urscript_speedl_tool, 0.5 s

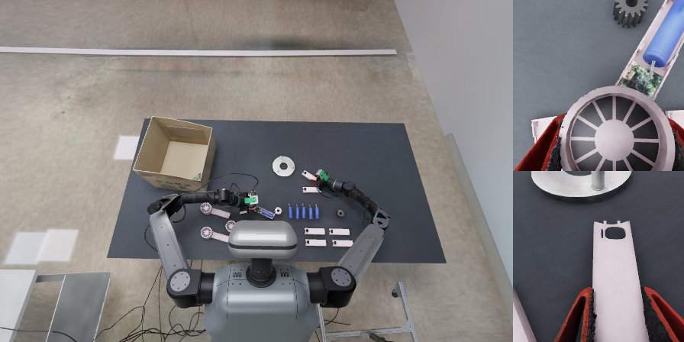R 362 1230 473, -67 55 49, 59 0 81, 33. L -9 1159 289, 56 83 6, 8 1 -100, 58. Camera 1246, 1 92 39, 100 -2 0

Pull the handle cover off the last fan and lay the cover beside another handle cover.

speedl(in_tool([0.000, -0.002, 0.001, -0.02, -0.01, 0.00]), a=5) # right
rq_move(143) # right
speedl(in_tool([0.000, 0.000, 0.000, 0.00, 0.00, 0.00]), a=5) # left
rq_move(209) # left
